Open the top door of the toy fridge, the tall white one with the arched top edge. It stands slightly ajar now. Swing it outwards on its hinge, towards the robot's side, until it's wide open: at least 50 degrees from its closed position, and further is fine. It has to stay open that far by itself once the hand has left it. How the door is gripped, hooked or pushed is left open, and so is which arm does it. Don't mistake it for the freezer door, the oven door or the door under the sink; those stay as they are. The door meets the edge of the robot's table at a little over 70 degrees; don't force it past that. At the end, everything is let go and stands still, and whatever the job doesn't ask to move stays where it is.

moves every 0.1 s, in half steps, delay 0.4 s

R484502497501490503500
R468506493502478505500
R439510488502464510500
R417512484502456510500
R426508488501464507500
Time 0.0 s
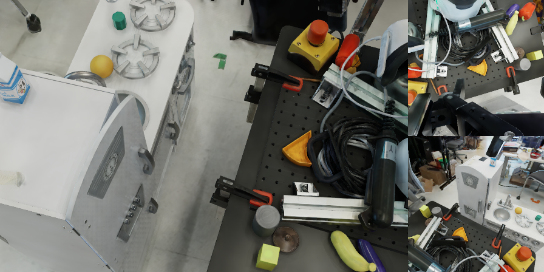C565 R547630353520593469450482415088e638553318

R419508487501464507500
R412508488498462508500
R414506489498464508500
R407508486498462508500
R401510485500460509500
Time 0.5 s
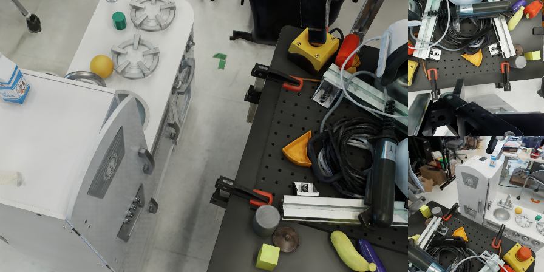C565 R539633351520594474466481408088e635551321

R410510485501464507500
R406512483501462507500
R401514483500460509500
R409512486498462508500
R407514486498462508500
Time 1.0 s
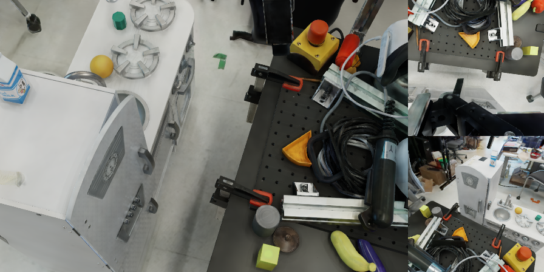C565 R524635348520596479490481402088e623546327

R402518486500460509500
R409516486501464507500
R405520485501462507500
R402522486501460507500
R410520489501462507500
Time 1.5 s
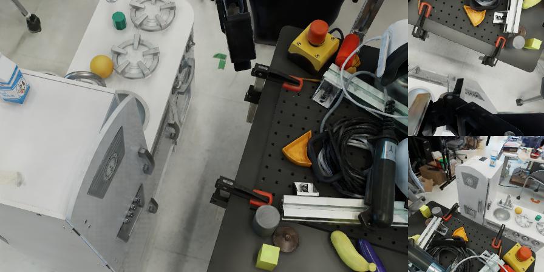C565 R511638345519597484511482402088e612544330

R408524488503460508500
R403528488502458510500
R411526490503462508500
R410532492503460508500
R408536493505458509500
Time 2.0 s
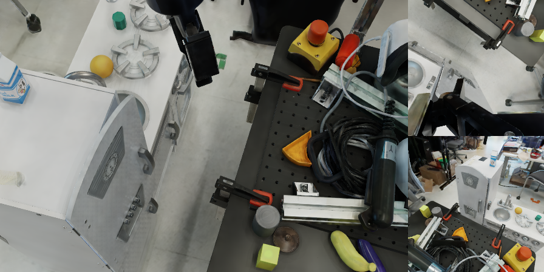C565 R494643341517598489535483408088e597543331

R416536494505462509500
R417544493505460509500
R417552493505458509500
R425548494505462509500
R431560495505460509500
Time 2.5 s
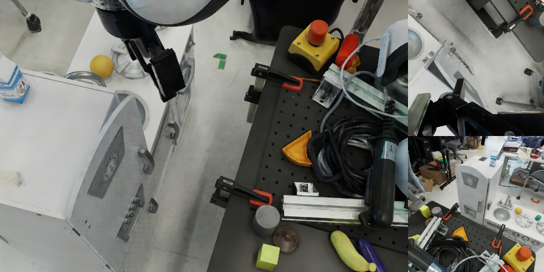C565 R479649338513599492555486418088e585545331

R435568497505458509500
R444564497505462509500
R453574497505460509500
R461580499505460509500
R469576500505462509500
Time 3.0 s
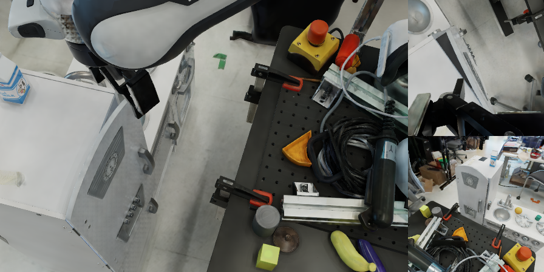C565 R467659336508600496573491432088e574548331

R479572501503466508500
R488562503503470508500
R494552504504474506500
R498540504504478506500
R498528504502482505500
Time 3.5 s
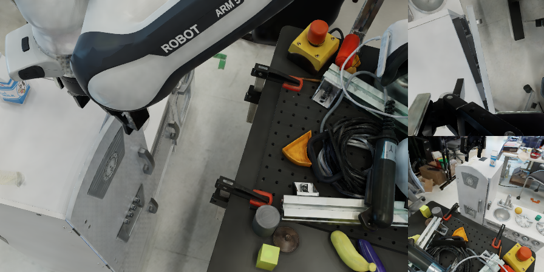C565 R460673335504600498586496449088e565552331

R500522504503488504500
R500520504501492503500
R500520504501494503500
R500520504501494503500
R500522504502494501500
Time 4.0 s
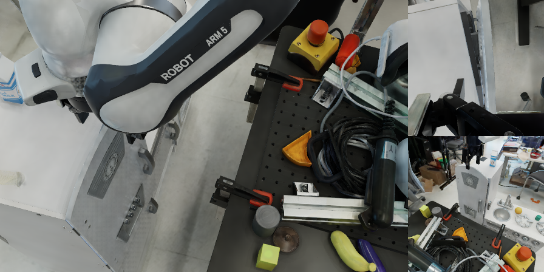C565 R459681335501600500592499460088e560554331

R500520504
R500514504
R498508504
R498502504
R498500504
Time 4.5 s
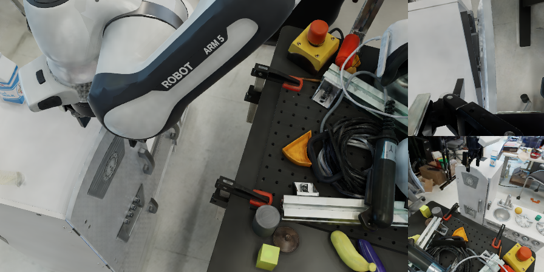C565 R459685335501600500592499461088e559555331

R497498505
R497498505
R498500504
hold
hold
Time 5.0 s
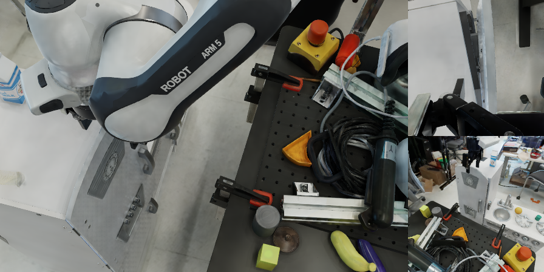C565 R459687335501600500592499462088e558556331

hold
hold
hold
hold
R496502507499500502460
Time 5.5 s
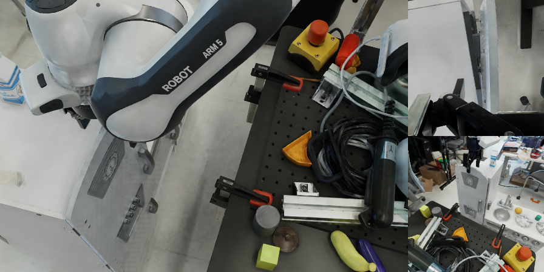C565 R459687336500600501593500463088e558556332

R489504513499498502460
R488506514499498502460
R487508514498498499460
R487508509498498499460
R487506505498498499460
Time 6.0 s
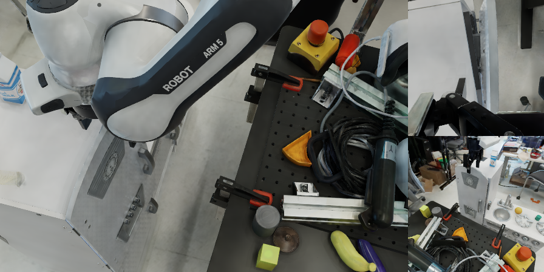C565 R459687336500600501593500464080e558556332

R495504496498508499460
R506502487498516499465
R525500477497532501475
R544500466498544499485
R559500453498554499489
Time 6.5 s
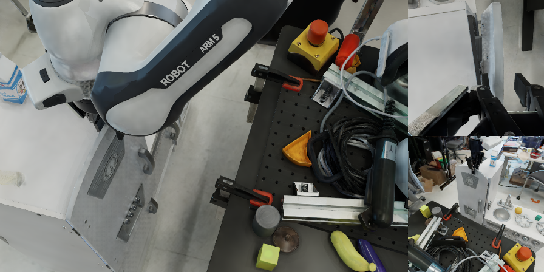C565 R458688339500600501594500465030e557556333

R565500445498560499489
R567500437497562501489
R562500432499562502490
R558500428499562502490
R552500425499562502490
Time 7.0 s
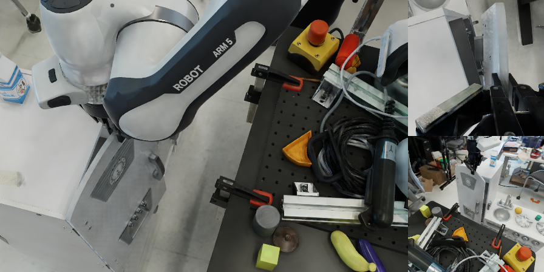C565 R463688336500600500586500450012e560555332

R545500422499562502490
R538500423499558502490
R525500439499544502490
R518500444499540502490
R511500450499536502490
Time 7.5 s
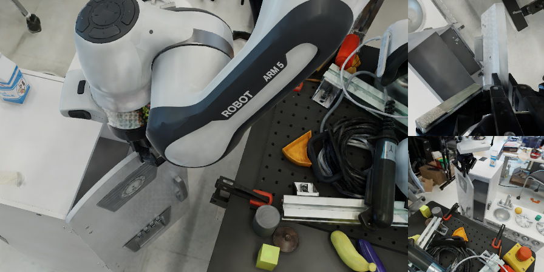C565 R473688326501600501564500423012e567551329

R510500452499534502490
R506500456499530502490
R503500462499526502490
R502500465499524502490
R499500466499522502490
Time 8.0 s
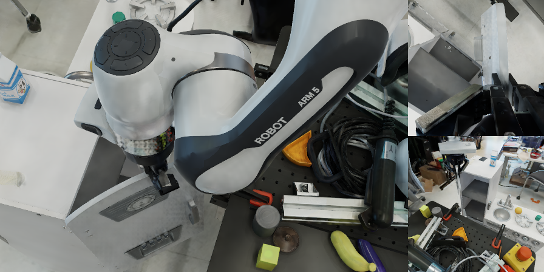C565 R479688317501600500543500410012e570549327

R499500466501522503490
R498500468500522504490
R497500474500518504490
R494500479500514504490
R494500486501510503490
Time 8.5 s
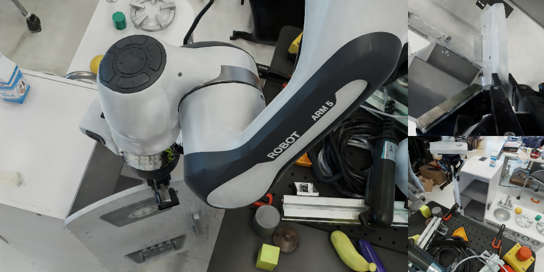C565 R481688313501600500533500406012e571549325

R493500488499508502490
R492500489499506502490
R492500489499506502490
R492500489501506503490
R492500489501506503490
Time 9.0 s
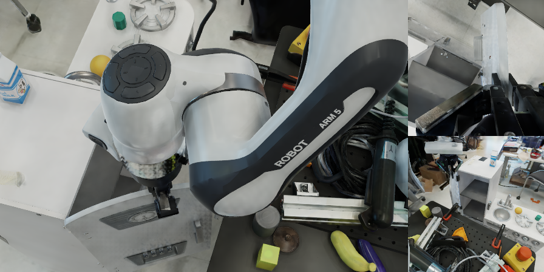C565 R481688310501600500526500404012e572549325

R492500489499506502490
R492496489499506502540
R492492489499506502540
R494466490499506502540
R498440490500506500540
R498396490500506500540
R504360491501506498540
R506346492501506498538
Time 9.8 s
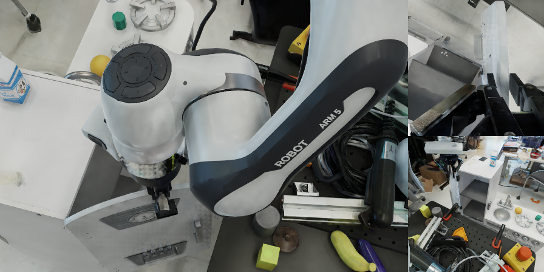C565 R481688310500600500526500404027e573549325

R510346494501506498528
R513392495501508498519
R513436495502508496510
R513474495500508496500
R510492494501506494500
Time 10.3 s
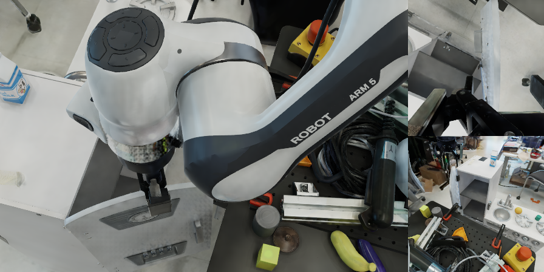C565 R479671310498600500527500404074e581546326

R509498495501506494500
R507498495501506494500
R504496493500506496500
R499494493
R497494496
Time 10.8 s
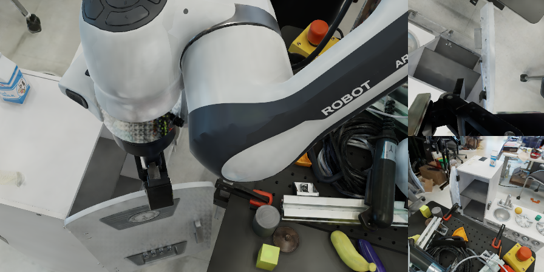C565 R480661310498600499526500403088e589544327

R496496498
hold
hold
hold
hold
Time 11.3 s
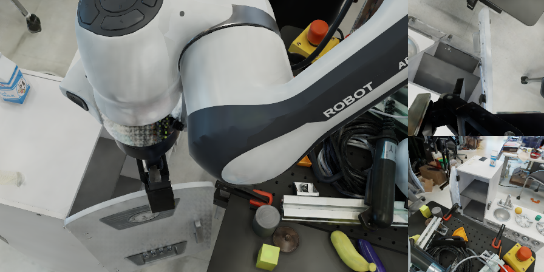C565 R481660309500600500524500403088e589544327

hold
hold
hold
hold
hold
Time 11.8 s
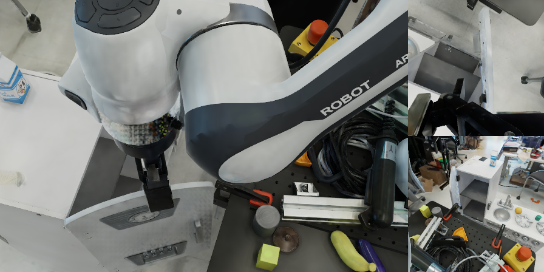C565 R481660309500600500523500403088e588544327

hold
hold
hold
hold
hold
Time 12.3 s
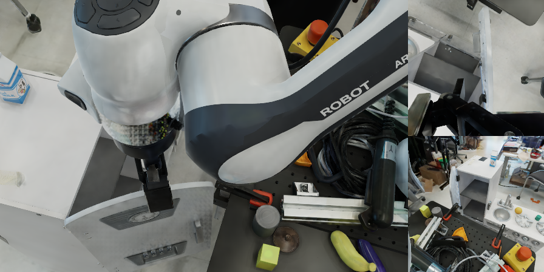C565 R481660309500600500523500403088e588544327

hold
hold
hold
hold
hold
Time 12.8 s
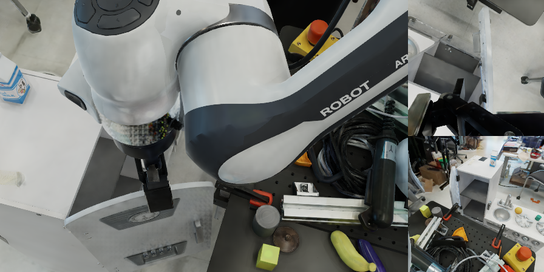C565 R481660309500600500523500403088e588544327

done
